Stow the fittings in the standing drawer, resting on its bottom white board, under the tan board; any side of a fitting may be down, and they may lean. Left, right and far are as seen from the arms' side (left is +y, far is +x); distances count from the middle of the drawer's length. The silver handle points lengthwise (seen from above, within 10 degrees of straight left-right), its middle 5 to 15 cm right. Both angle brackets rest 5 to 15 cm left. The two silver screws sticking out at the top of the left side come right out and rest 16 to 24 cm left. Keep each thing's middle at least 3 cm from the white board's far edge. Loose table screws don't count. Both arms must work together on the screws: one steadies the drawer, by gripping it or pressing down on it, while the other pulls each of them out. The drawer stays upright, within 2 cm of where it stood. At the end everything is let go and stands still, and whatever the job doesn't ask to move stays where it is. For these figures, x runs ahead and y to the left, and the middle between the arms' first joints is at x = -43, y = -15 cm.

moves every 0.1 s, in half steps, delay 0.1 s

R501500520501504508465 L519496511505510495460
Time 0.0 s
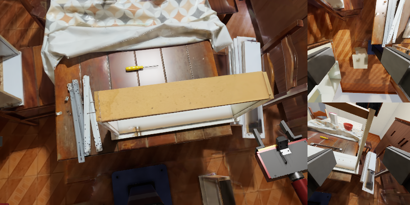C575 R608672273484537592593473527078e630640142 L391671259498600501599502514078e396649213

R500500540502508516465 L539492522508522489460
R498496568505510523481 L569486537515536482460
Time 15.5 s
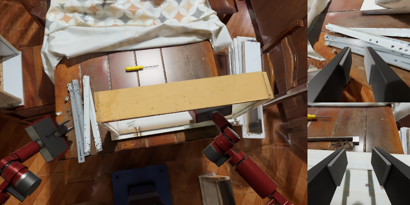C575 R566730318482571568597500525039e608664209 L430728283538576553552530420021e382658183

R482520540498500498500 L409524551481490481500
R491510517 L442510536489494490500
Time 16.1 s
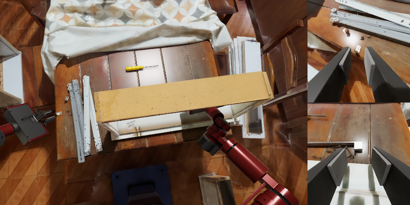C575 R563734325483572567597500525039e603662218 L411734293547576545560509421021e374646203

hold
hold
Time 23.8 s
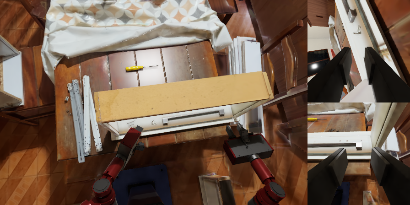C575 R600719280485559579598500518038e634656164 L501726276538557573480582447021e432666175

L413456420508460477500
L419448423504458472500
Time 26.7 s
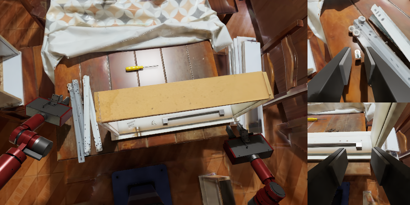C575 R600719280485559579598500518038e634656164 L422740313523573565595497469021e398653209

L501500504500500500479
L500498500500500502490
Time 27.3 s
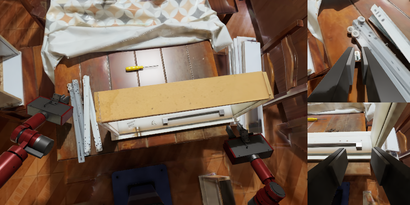C575 R600719280485559579598500518038e634656164 L422741314524572565595496469010e399652211

hold
hold
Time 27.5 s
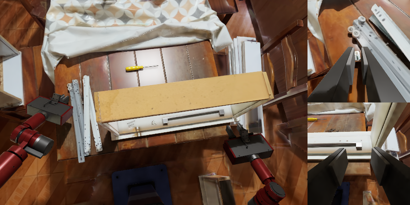C575 R600719280485559579598500518038e634656164 L422741314524572565595496469010e399652211

hold
L501484492
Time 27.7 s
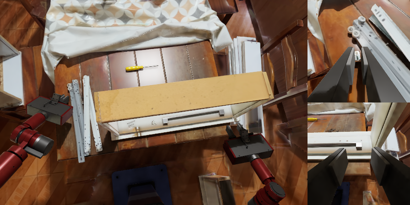C575 R600719280485559579598500518038e634656164 L422741314524572565595496469010e399653211

L500468486
L498472484
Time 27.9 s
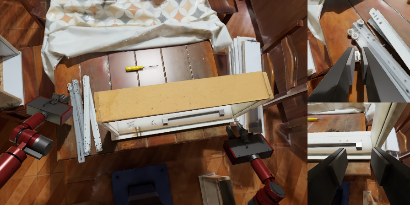C575 R600719280485559579598500518038e634656164 L422737313524572565595496469010e397654207

L498474486
L499486492
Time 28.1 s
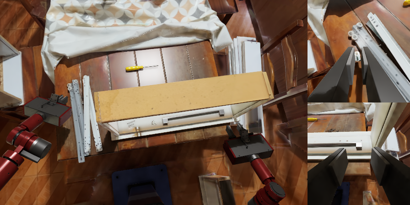C575 R600719280485559579598500518038e634656164 L422734311524572565595496469010e395656204

hold
hold
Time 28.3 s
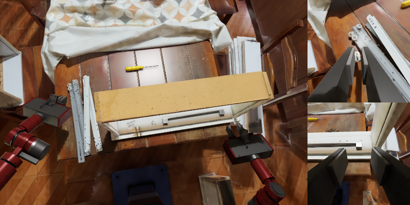C575 R600719280485559579598500518038e634656164 L422733311524572565595496469010e394656203

hold
L513496484505506507490
L527490468510512514490
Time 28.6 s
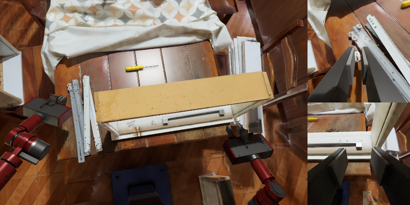C575 R600719280485559579598500518038e634656164 L423733311524572565595498468010e395657202

L550486439517520523490
L567480421523526532490
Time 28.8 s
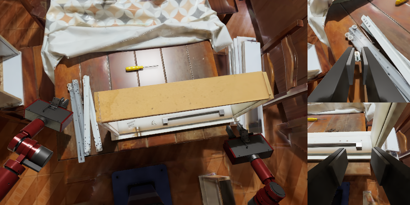C575 R600719280485559579598500518038e634656164 L426731306522570568592507462010e397660195

L579482407523530536490
L584478402525532536490
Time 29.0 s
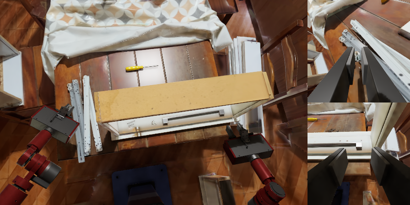C575 R600719280485559579598500518038e634656164 L436727296520565573583529452010e403666180

L586478400527532536490
L588480398527534536490
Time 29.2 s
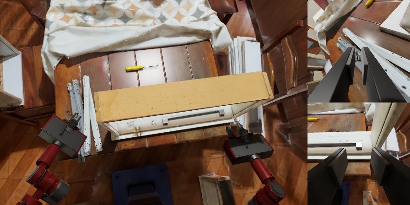C575 R600719280485559579598500518038e634656164 L443725288520561577574542447010e407667171

L595486405525536536490
L598492412525538538490
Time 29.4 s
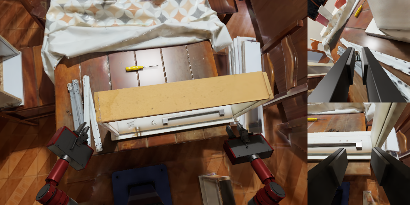C575 R600719280485559579598500518038e634656164 L453722278523555580558559444010e414667159

L610504432523544536490
L617520449518546531490
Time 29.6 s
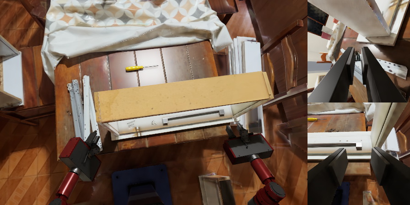C575 R600719280485559579598500518038e634656164 L464721269528550582538572442010e421666151

L618526480514546528490
L619534504508546529490e490516577
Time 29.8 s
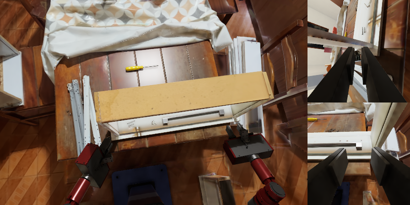C575 R600719280485559579598500518038e634656164 L477723265537549579518579442010e427665151

L616522536503544533490e434524654
L611516555500542536490
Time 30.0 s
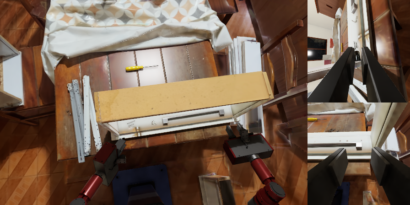C575 R600719280485559579598500518038e634656164 L491727266544553573499581441010e425667162

L601508570498540538490
L593498581494532538490
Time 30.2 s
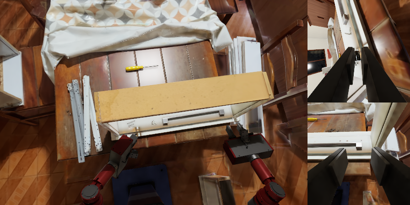C575 R600719280485559579598500518038e634656164 L502731271546561564478578441010e423666182

L570496571498520526490e583446604
L552496555500512514490e587452552
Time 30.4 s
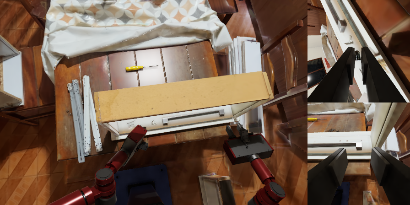C575 R600719280485559579598500518038e634656164 L510732279544569558462573443010e429661197

L534510529497504506490
L521508521
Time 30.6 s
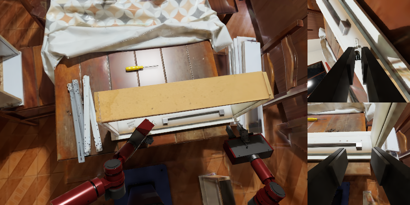C575 R600719280485559579598500518038e634656164 L516733284543571556457571444010e438655203

L509506509500500500514
L504500503500500500511
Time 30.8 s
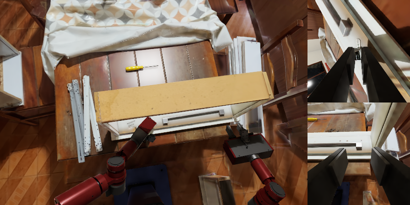C575 R600719280485559579598500518038e634656164 L516734285543571556457571444014e441654204

hold
hold
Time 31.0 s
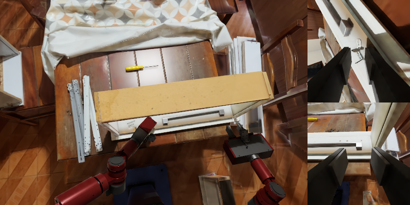C575 R600719280485559579598500518038e634656164 L517734285543571556457571444021e441653205

hold
hold
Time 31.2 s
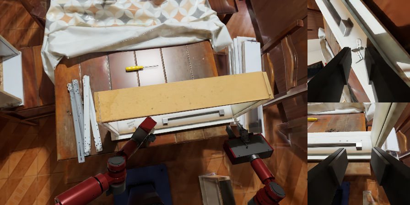C575 R600719280485559579598500518038e634656164 L517734285543571556457571444021e441654204

L493486491
L485474479
L465474452499492492500
